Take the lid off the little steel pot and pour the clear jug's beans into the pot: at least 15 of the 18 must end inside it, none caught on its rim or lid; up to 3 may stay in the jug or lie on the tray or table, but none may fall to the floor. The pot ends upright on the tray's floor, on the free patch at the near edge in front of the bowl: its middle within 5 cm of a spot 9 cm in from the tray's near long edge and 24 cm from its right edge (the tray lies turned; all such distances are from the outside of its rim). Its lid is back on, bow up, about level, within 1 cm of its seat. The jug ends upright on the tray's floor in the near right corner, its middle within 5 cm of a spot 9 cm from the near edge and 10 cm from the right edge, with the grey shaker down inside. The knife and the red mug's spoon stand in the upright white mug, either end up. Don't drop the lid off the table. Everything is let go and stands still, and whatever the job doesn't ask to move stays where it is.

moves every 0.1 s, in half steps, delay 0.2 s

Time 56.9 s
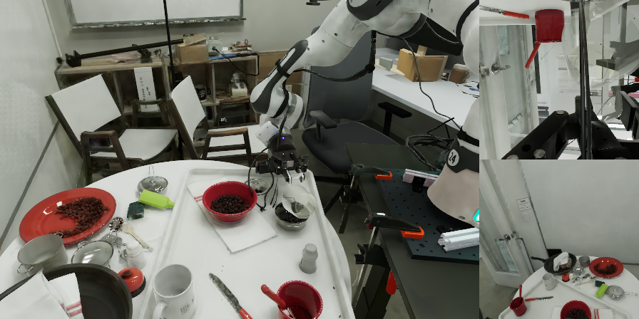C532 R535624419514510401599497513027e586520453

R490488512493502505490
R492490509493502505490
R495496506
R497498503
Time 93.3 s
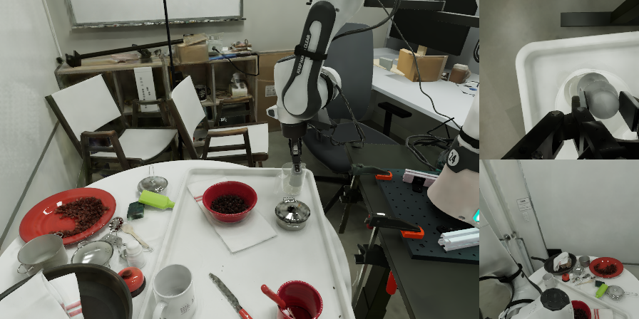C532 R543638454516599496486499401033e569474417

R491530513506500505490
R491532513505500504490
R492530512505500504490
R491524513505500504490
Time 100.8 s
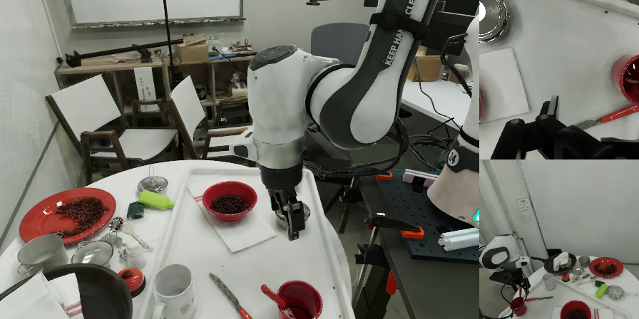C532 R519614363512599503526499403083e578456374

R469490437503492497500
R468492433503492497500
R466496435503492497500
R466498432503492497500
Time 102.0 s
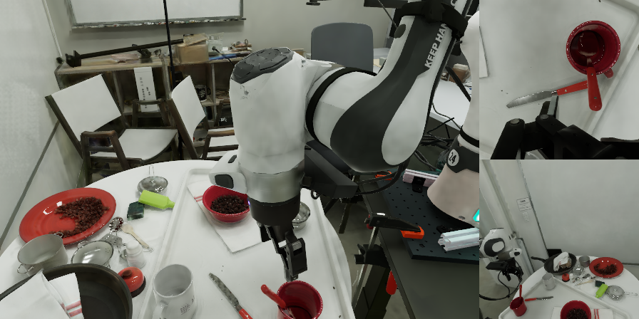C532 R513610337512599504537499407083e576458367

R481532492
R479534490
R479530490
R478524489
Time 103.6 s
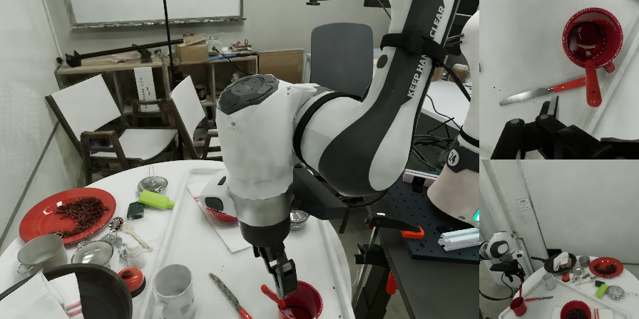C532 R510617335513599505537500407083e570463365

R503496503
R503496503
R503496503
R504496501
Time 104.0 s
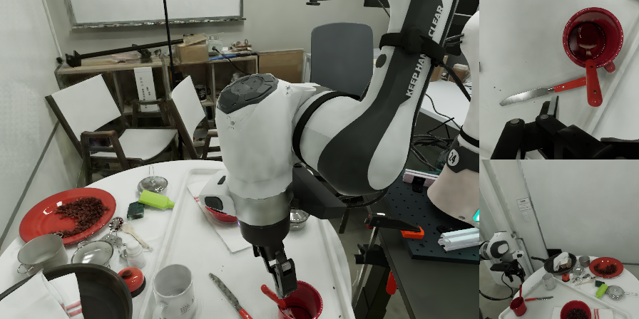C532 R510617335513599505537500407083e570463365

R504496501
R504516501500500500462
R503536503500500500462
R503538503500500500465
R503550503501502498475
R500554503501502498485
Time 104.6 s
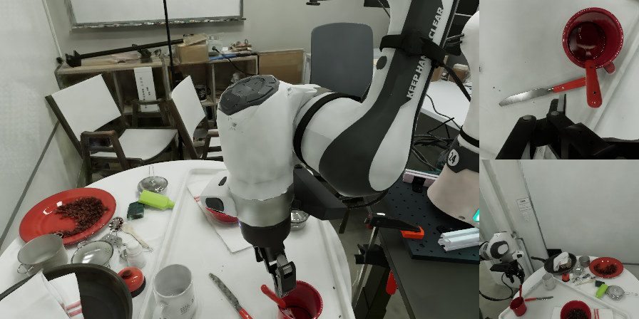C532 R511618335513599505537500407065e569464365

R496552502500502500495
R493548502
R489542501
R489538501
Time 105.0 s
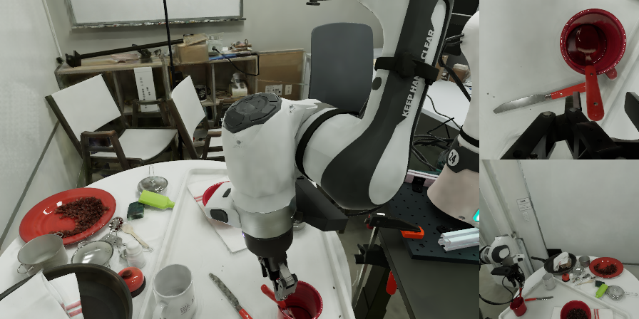C532 R512623335513599505537500407045e566466364

R486532501
R487530500
R489532501
R489532501
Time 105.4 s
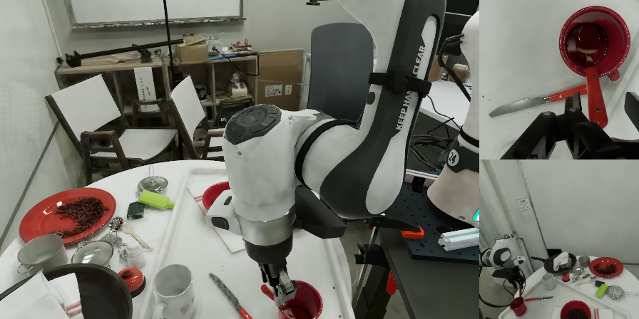C532 R512627335513599504536499407045e564469364

R489530501
R489524501
R489518501
R489516501
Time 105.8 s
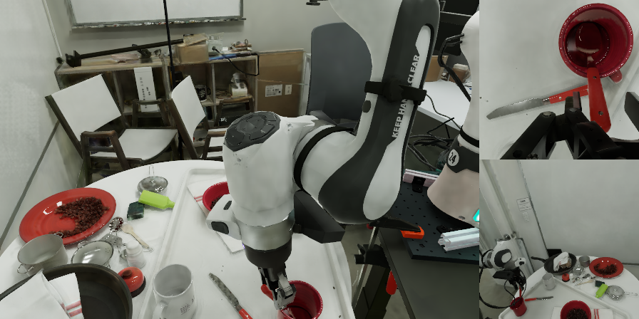C532 R512629335513599504536499407045e562470363

R489514501
R490514502
R492514501
R496510499
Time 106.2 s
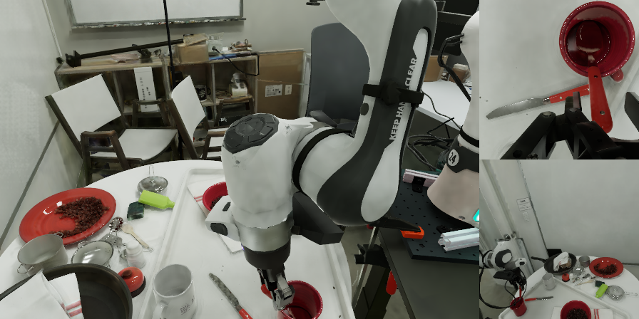C532 R512630335513599504536499407045e562471363

R498506499
hold
hold
hold
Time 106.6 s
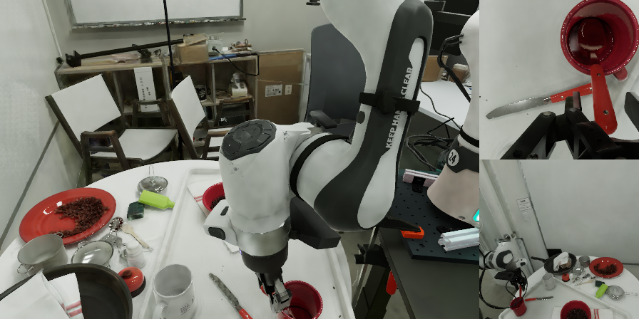C532 R511632335513599505536500407045e561472362

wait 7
R502496501500500500460
R502496501500500500460
R502496501500500500460
R502496501500500500468
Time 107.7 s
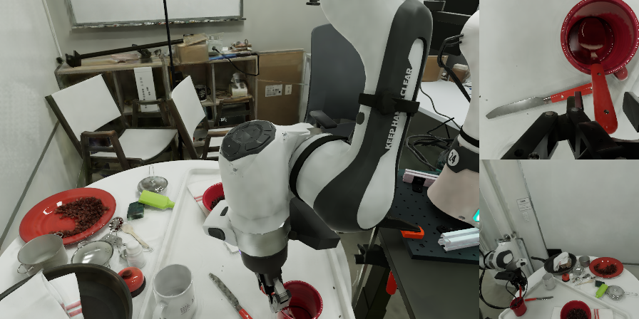C532 R511632335513599505536500407037e561472362

R502496501500500500478
R502496501500500500482
R502496501500500500483
R502496501500500500483
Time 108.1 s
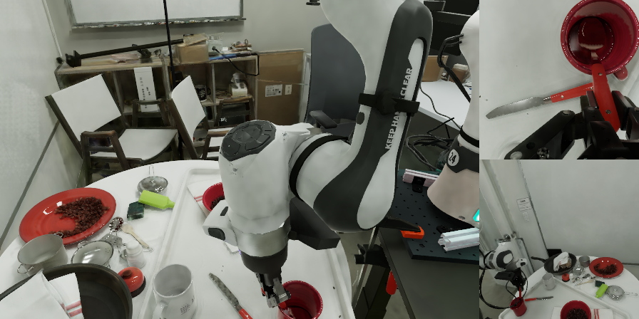C532 R510632335513599505536500407018e561472362

hold
hold
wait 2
R504476501498500506490
R504450501497500513490
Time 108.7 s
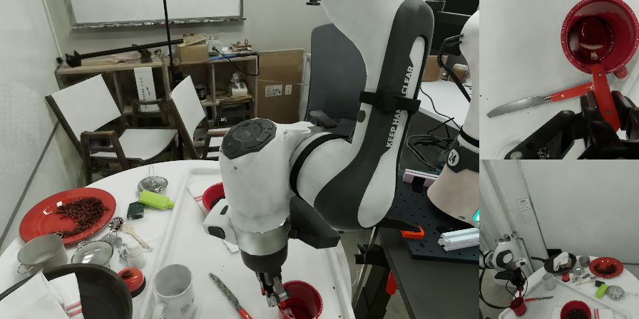C532 R511631335513599505536500407018e561472362

R506416502493500520490
R512392505491500526490
R522366508490500528490
R531352510488498529490
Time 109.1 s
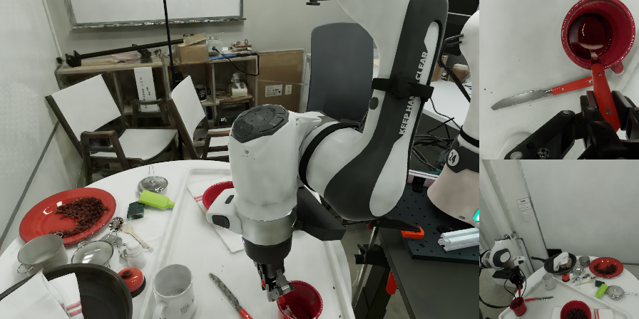C532 R510625335507600503536500407018e566467363

R525352511488498529490
R518358513488498527490
R486388514489496522490
R455414517492494519490
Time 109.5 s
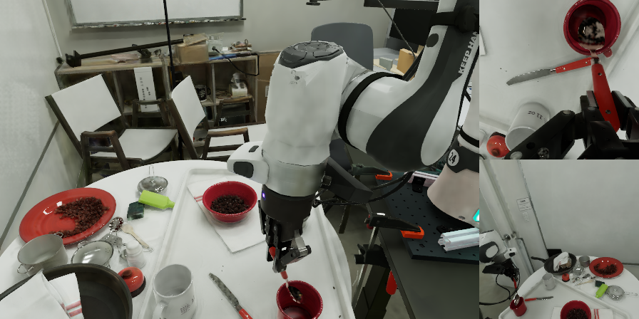C532 R512606336492600498537501407018e582455368

R454450511495496512490
R437478507495496506490
R421494501495494503490
R401500500495494503490
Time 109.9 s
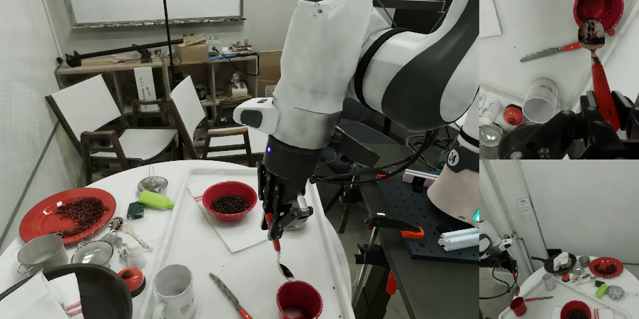C532 R508593339483598495537502407018e594449372

R388506496496494502490
R380514496496494499490
R380518496497494497490
R402520495497494497490
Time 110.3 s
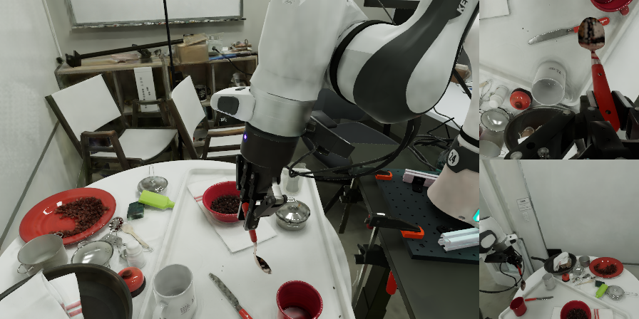C532 R497590341479598493538502407018e590451372

R402520495497494497490
R398518497497494497490
R389516498496494499490
R406516499
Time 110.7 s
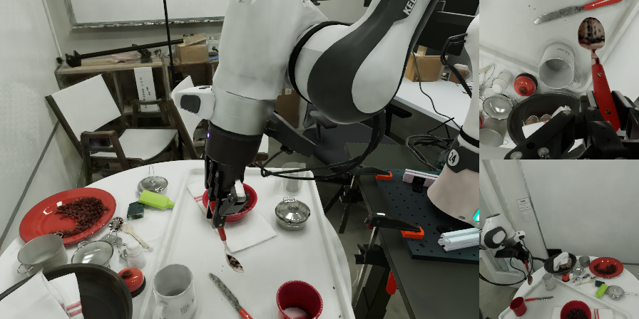C532 R485590341478597493539502408018e582454373

R403518499
R405520498497496497490
R400518497497494497490
R417518495497494497490
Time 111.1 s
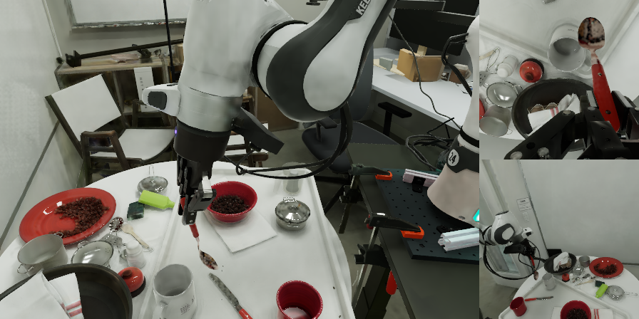C532 R473589343477597492539502408018e576458373

R424520496497494497490
R433522496
R439520495
R444520495
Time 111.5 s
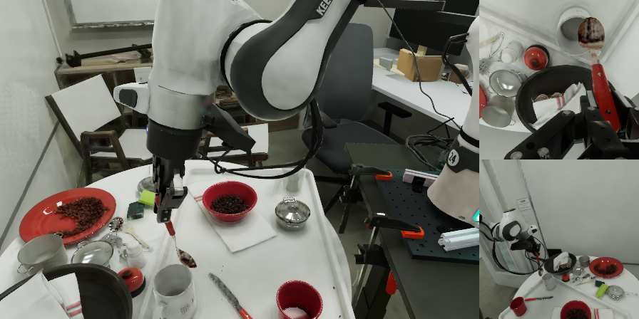C532 R463589344476597492540502408018e571461373

R451520495497496497490
R461520496
R464520496
R466520497
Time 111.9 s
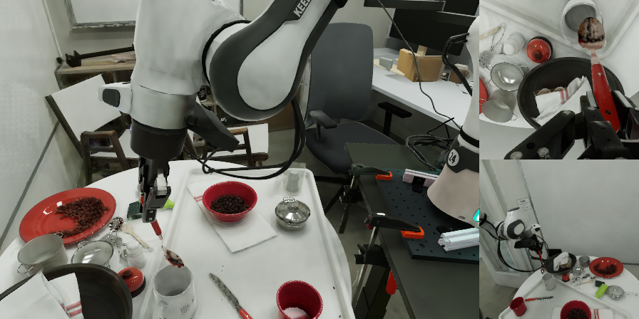C532 R457589344476597491540502409018e567464374

R464518496
R463518497
R469518497
R474520496
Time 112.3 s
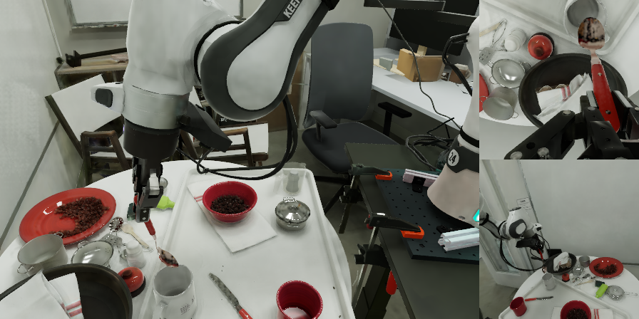C532 R455589344475597491540502409018e566465374

R480520496
R483520496
R484518494
R488512495
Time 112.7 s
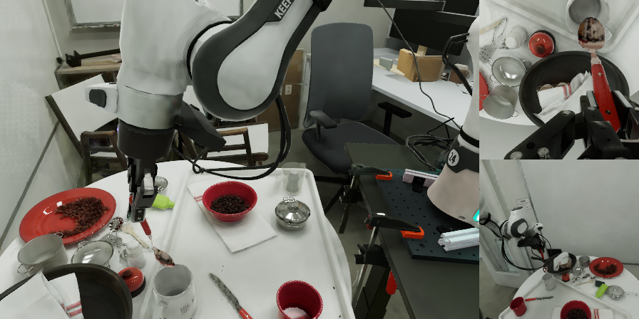C532 R453589344476597491541502409018e565466374

R493506496
hold
R501496498
R503494500
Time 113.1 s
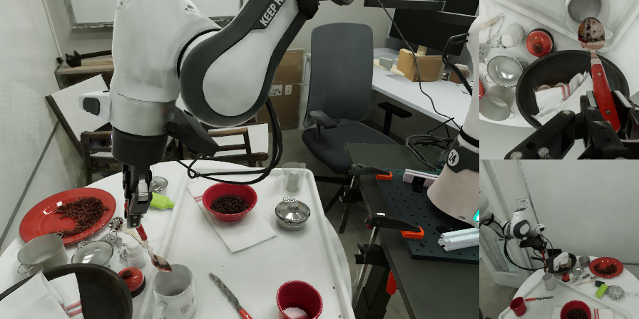C532 R451592344477597490542500409018e562469374

R506496500
R506496500
R506496500
R506496500
R506496500
R506496500
R506496500
R506520500
R506544500
R503574500503500497490
R496596499
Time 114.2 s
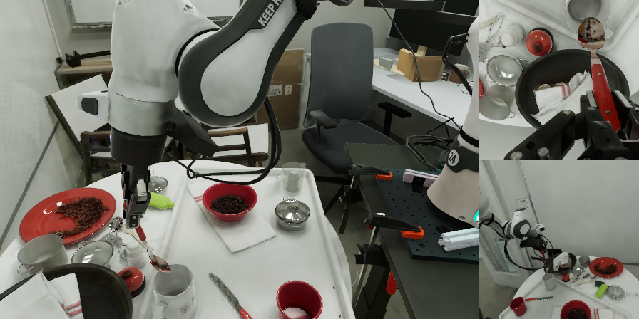C532 R451592344478597490542500409018e561469373

R487584500503500500490
R480588499503500500490
R474584499
R470568498
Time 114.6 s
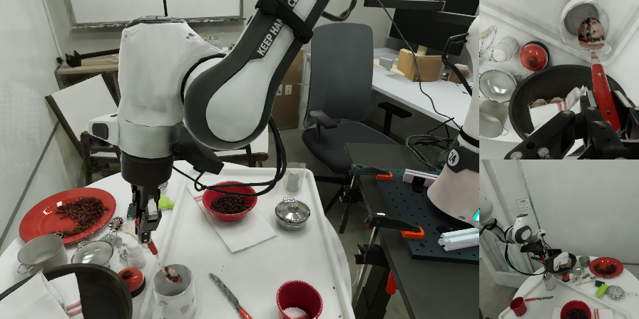C532 R454602344482598490542499409018e558473373

R470566498503500503490
R472562499
R472550499503500503490
R473546501504500501490
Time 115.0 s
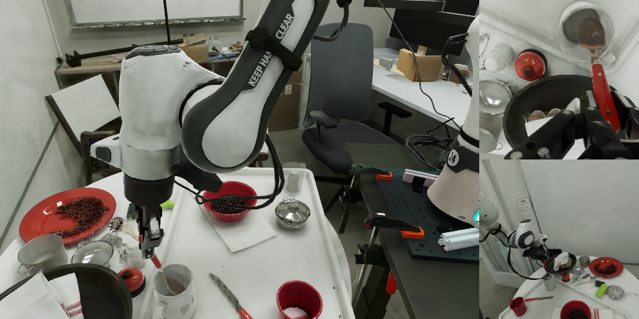C532 R454611343484598491542498409018e554478372

R473544501
R476542501
R480538502504500501490
R480536502
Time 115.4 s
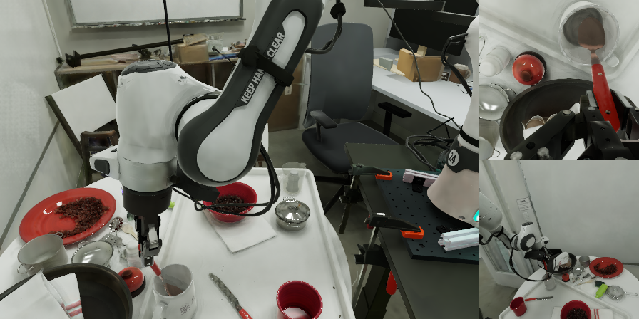C532 R453616343485598491542498409018e552481371

R482536503506500500490
R482536503
R482536503
R483530504
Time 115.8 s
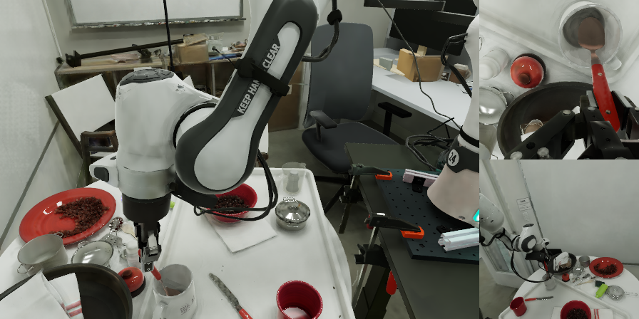C532 R453619343486599492542498409018e550483370

R483524504
R485520506
R486518504
R486516504
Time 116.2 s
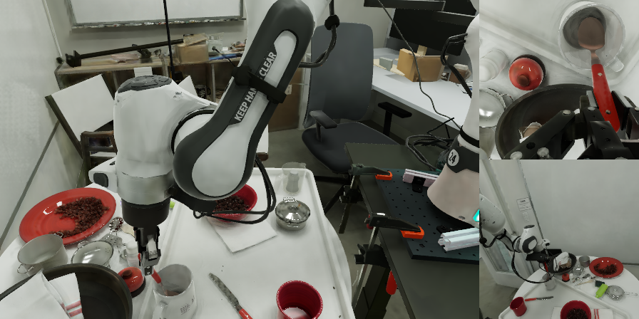C532 R453621343486599492542498409018e549485370

R486516504
R489516504
R492512501
R494508500
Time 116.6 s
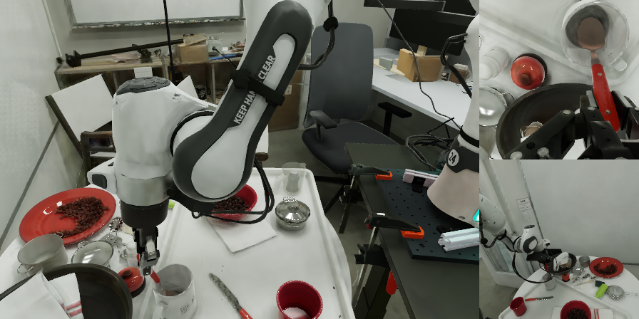C532 R452622343486599493543500410018e549486370

hold
hold
R502496501
R503496500
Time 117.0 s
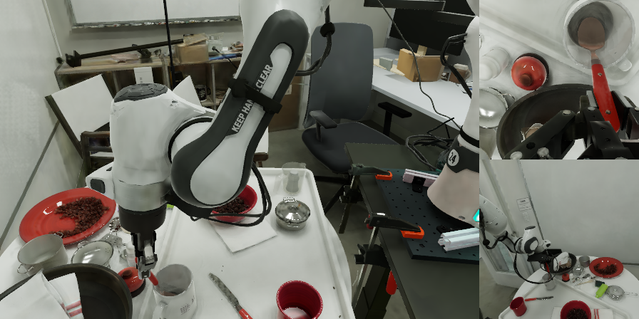C532 R451623343486599494542500409018e548488369

R504496501
R504496501
R504496501
R504496501
R504496501
R504496501
R504496501501500498532
R504496501501500498532
R504496501501500498531
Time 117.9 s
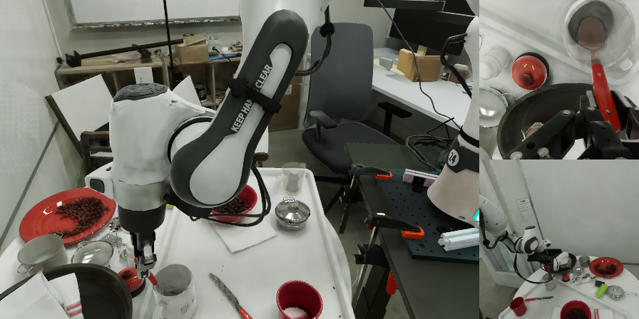C532 R450623343485599494542500409018e548488369

R504498501501500498522
R504498501501500498513
R504498501
hold
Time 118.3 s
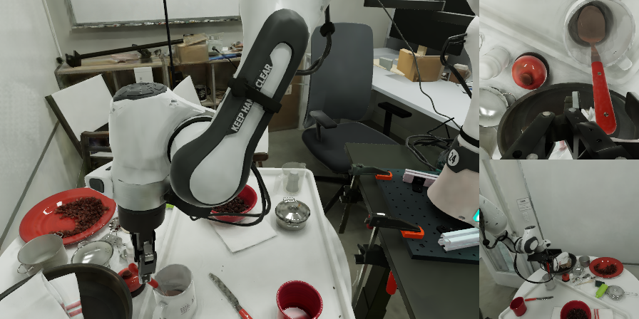C532 R450623343486599494542501409048e548488369

hold
hold
hold
hold
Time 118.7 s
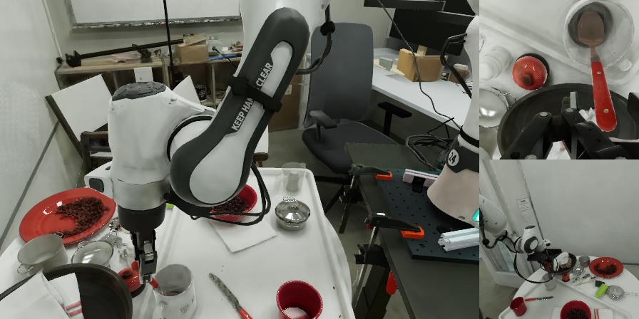C532 R451623343486599494542501409050e548487369

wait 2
R498474499
R498450499
R507432498498504499534
R517426499498510496534
R534450497495520490531
R548478496495530488522
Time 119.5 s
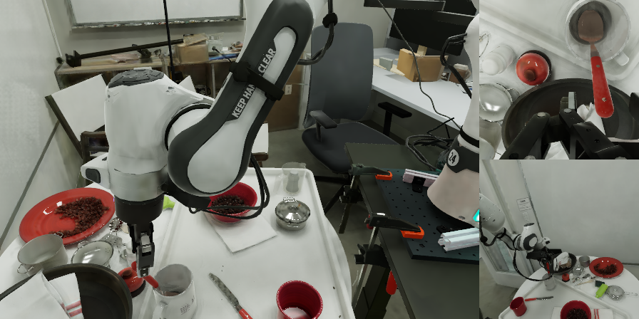C532 R450617344486599495541501409057e550484369

R559510495493540484512
R566530493493546481500
R567538492493548481500
R567538492493550481500
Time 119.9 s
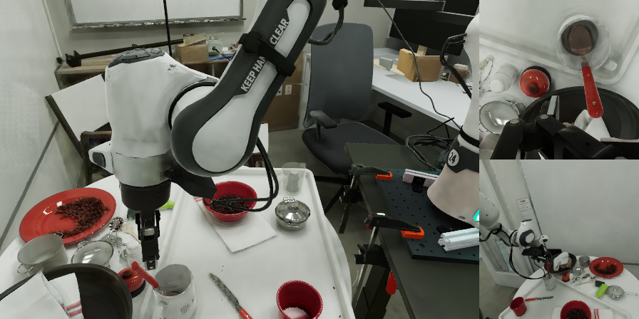C532 R457613344491600496527498404084e554479369

R565536492491550479500
R565534492491552479500
R563532493493552481500
R563532493493552481500
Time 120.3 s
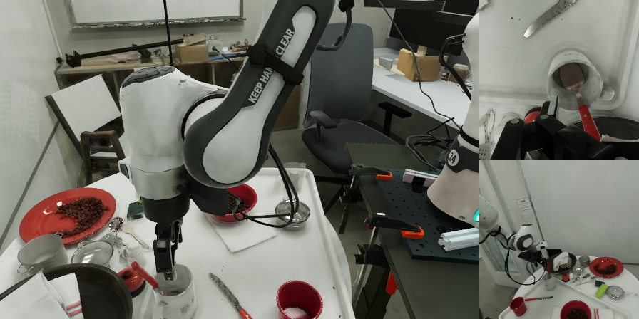C532 R467619344501600494502494400083e554479367

R563532491493552481500
R564532489491552482500
R564532489491552482500
R564532489493552481500
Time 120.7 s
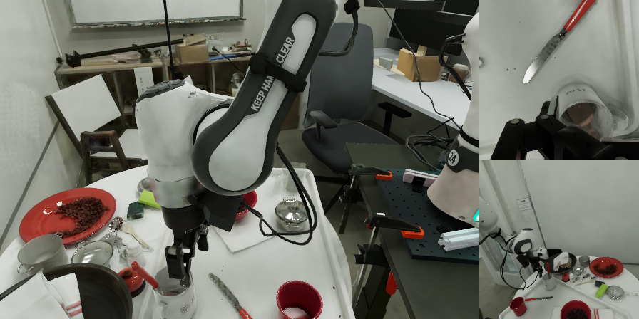C532 R478624344509599491475493403083e554479367

R562532489491552482500
R560534488491552482500
R557534488491552482500
R553534487491550482500
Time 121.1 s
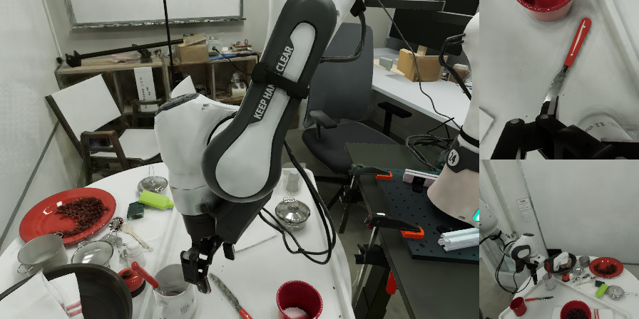C532 R488630344516598486450496414083e554479367

R533526489492536488500
R523530488492530494500
R514534486492526494500
R510538485493524496500
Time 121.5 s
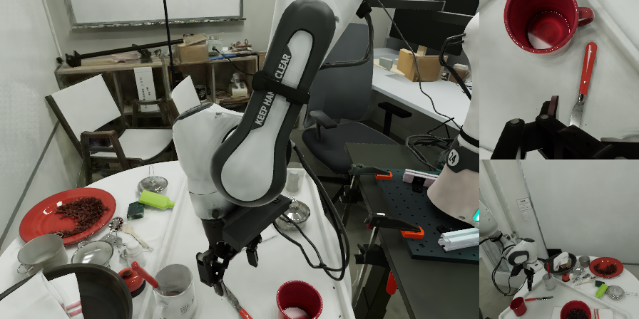C532 R498633344522596481432500426083e554479367

R504538485494520498500
R497540485494516500500
R492538485493512502500
R487538484495510503500
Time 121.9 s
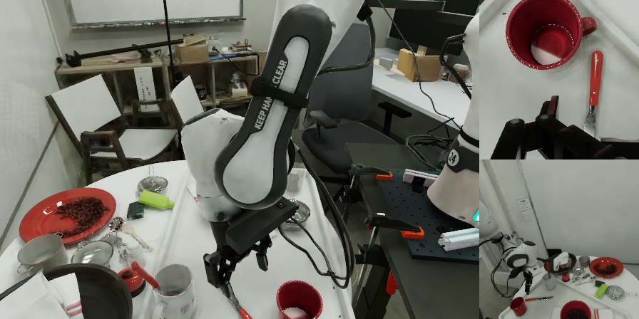C532 R502636344524595478426503433083e553479368

R486538486495508503500
R486538486495508503500
R485536484495508503500
R482530484495506503500
